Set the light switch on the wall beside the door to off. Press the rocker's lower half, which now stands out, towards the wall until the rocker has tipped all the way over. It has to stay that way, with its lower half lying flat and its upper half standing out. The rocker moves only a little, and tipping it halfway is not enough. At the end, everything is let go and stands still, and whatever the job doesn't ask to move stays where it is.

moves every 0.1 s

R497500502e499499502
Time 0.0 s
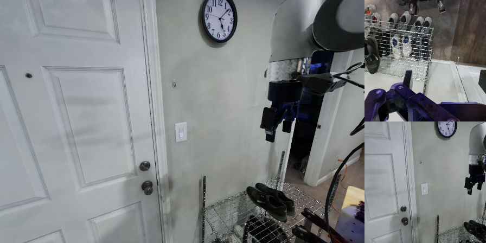C516 R571545344509599508413511452088e654455262

R490499508501500502500e495495507
R478497517502499505500e489489515
R462495528503499509500e481483525
R448494540504499511500e472477537
R436494551504499514500e463472549
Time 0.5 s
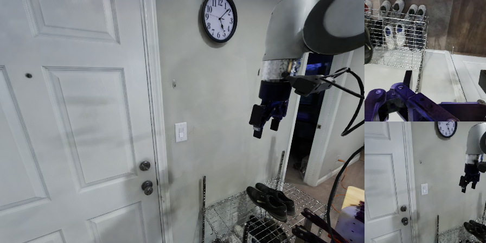C516 R562544351500599513413506452088e650452267

R427496562504499515500e454470560
R421499571505500516500e447472569
R418502580506500517500e441476577
R418507588508501517500e437483582
R421512593509501517500e434491584
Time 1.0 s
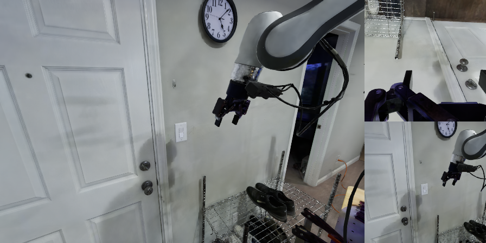C516 R537544376477595522412490453088e635445287

R426517596510502516500e433499585
R432521597512502515500e434508584
R439525596513503514500e436516581
R447527592513503513500e440523576
R454529585513503512500e444529569
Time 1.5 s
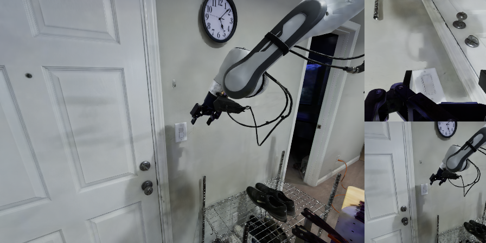C516 R517552408461585537412479456088e615447314

R462528577513502511500e450532561
R470525568513502509500e458532553
R477521558512502508500e465530543
R482515546510501506500e473525533
R486508533508500504500e482519523
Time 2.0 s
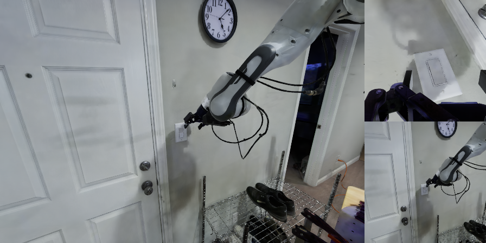C516 R509562428455575548413476457088e602456330

R490500522506500502500e489512513
R493495515504500502500
R494492510503499501500
R495492506
R495493506
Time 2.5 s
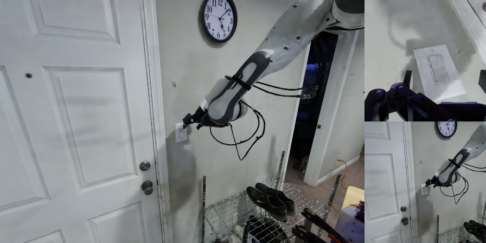C516 R508563431455574550413477456088e600458333

R496494505
R497496505
R499498504
R500500503
hold
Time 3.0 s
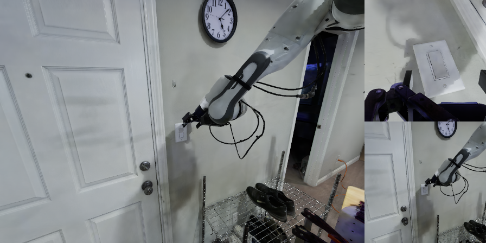C516 R508562433454573551414477456088e600459333

hold
hold
hold
R499499499
hold
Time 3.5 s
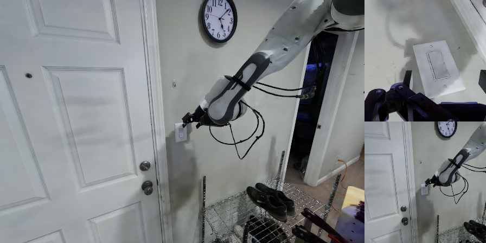C516 R507562433454572551414476455088e599459334

hold
hold
hold
R495513504500500500460
R489526509500500500460
R487531511500500500460
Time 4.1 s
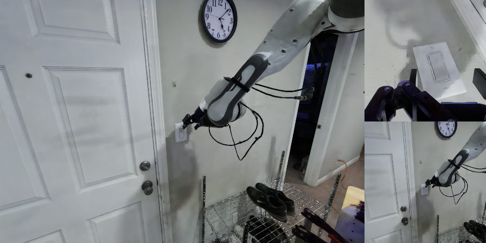C516 R507565434454573551414476456072e598460335

R482537515500500500460
R480537517501500500460
R479533518501500501460
R483522514501500501460
R485516515501500500462
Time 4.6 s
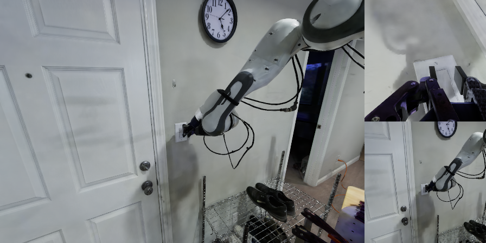C516 R502577438454573551414476456025e592469343

R487511515501500500471
R487508514501500500480
R489508513501500500490
R491507512
R493505511
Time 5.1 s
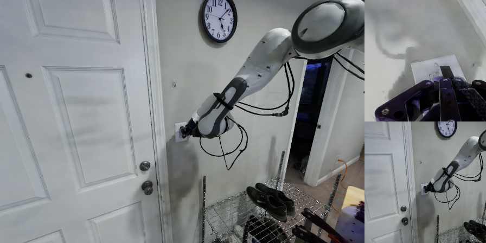C516 R498579442453572551414475456000e589474346

R495503509
R496502508
R497502507
R498502506
R498502506
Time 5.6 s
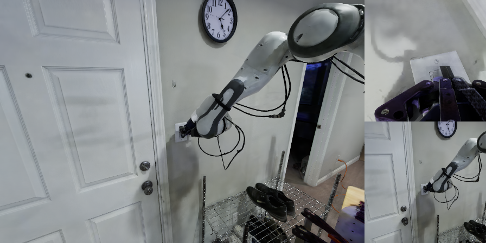C516 R497579445453571552414475456001e589476347

R498502505
R498503505
R498502504
R499502503
R499502502
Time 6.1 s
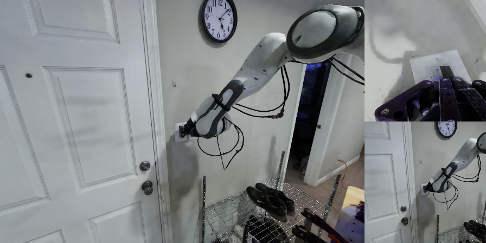C516 R497580446452571552414475456001e588476347

R499502502
R499502502
R499502503
R499501503
R500500503
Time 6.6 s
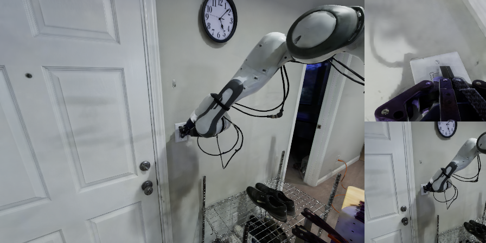C516 R497580446453572551414476456001e588476347

R500499503
R500499503
R500499503
R500499503
R500499503
R505498492501500500540
R510496481501500500540
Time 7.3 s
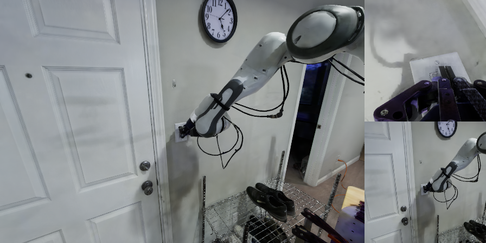C516 R496580445454573551414476456008e589475347

R517482467501500500540
R524469453501500500540
R529454443500500500540
R533443439499501500540
R531455449499502500540
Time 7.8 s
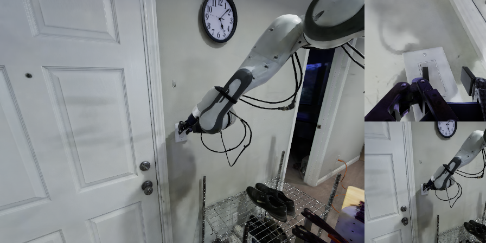C516 R498569436452571552415477453052e591467340

R529472461498503500540
R525490471497503499532
R520501479497503499524
R517504483497503499515
R514503485497502500506
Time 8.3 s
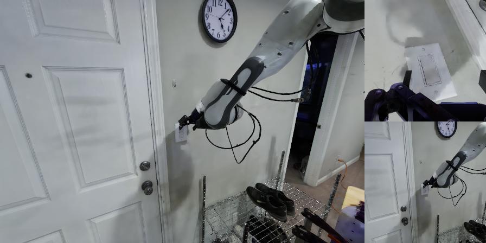C516 R503564431453571552414477454089e595461333

R511501485
R509500488
R506500492
R503501496
hold
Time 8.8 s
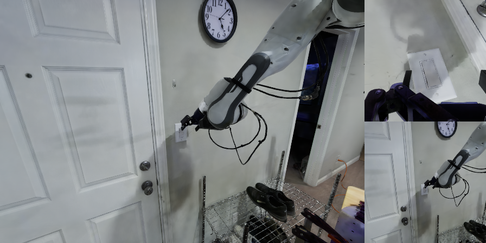C516 R505564427454572551414476456089e597458331

R498502502
R498501504
R498501504
R498501504
R498501504
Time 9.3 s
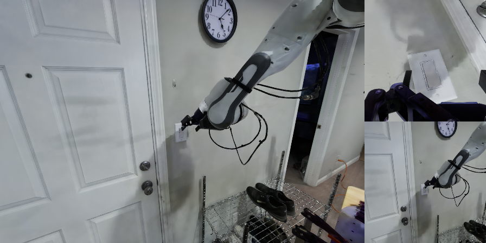C516 R506564427454573551413476456089e597458331

R497501503
R497501503
R497501503
R497501503
R497501503
R497500502
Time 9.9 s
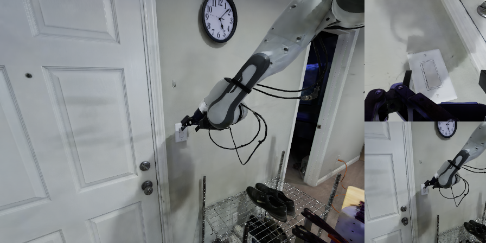C516 R505565427454573551414476456089e597459331

R498500502
hold
hold
hold
hold
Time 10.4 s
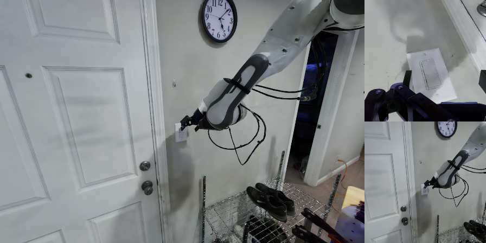C516 R505565428453572551414476455089e597459331

hold
hold
hold
hold
hold
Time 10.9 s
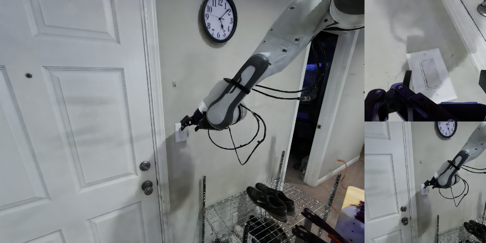C516 R505565428453572551414476455089e597459331

done
